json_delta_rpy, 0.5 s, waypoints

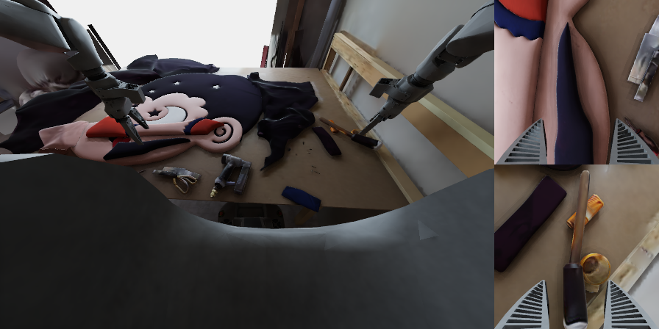R 316 -542 123, 27 -10 -96, 67 -69 26, 83. L 266 497 124, 0 0 -100, -98 -18 0, 96. Base. Head 0 54. Camera -227 27 557, 60 0 -80, 0 -100 0

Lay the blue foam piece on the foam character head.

{"right": {"position": {"x": -25.2, "y": -15.1, "z": -10.4}, "rotation": {"roll": 2.0, "pitch": 1.3, "yaw": -1.5}}, "left": {"position": {"x": -0.1, "y": 0.0, "z": 0.0}, "rotation": {"roll": -0.1, "pitch": 0.1, "yaw": 0.0}, "grip": 0.81}}
